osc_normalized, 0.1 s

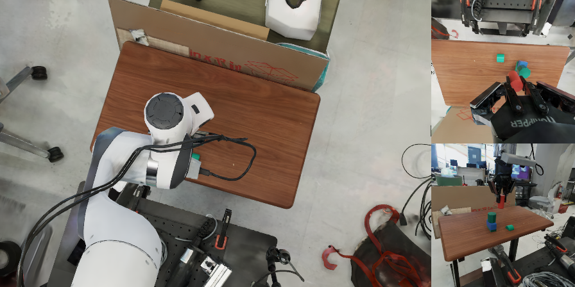R 515 70 145, -1 -1 -100, -10 99 0, 30. Camera 403 -56 1267, 11 3 -99, 31 -95 1

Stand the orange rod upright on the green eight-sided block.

[-0.004, 0.029, -0.002, 0.000, 0.000, 0.000, 1.00]
